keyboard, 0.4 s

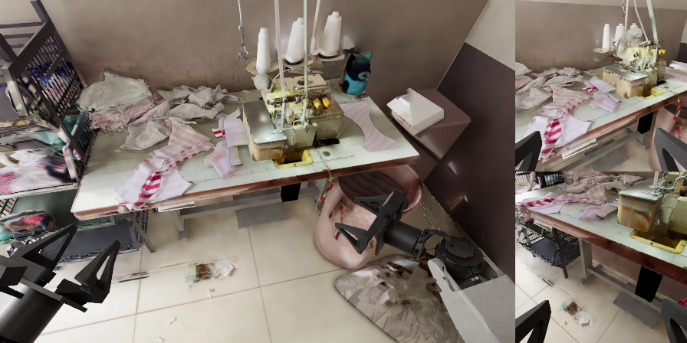R 217 524 318, -72 26 64, 66 0 75, 89. L -276 391 188, 33 0 94, 94 0 -33, 89. Base. Head -10 50. Camera 622, 0 76 65, 100 0 0

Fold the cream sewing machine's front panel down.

L> x1 B 17 -9 0.1
